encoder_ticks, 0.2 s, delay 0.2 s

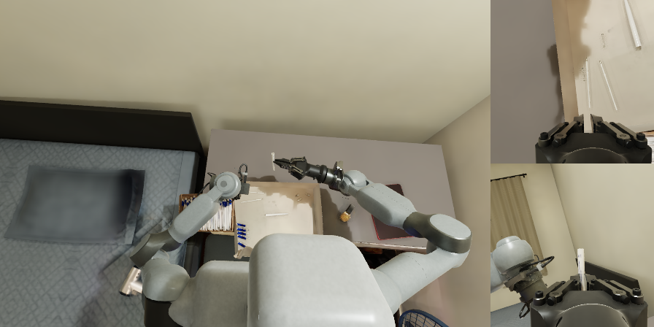R joints 0 28 -72 86 91 29 -54, 466 -63 303, 21 97 7, 95 -19 -24, 9. L joints 42 -64 11 -107 59 37 84, 410 68 91, 24 -19 -95, -96 9 -27, 13. Camera 68 44 1289, 36 1 -93, 4 -100 1
2050,2369,1229,3028,3084,2378,1430,9,2524,1324,2176,830,2719,2464,3004,13

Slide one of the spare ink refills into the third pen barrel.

2050,2369,1229,3028,3084,2378,1430,0,2533,1310,2165,869,2700,2456,2982,13
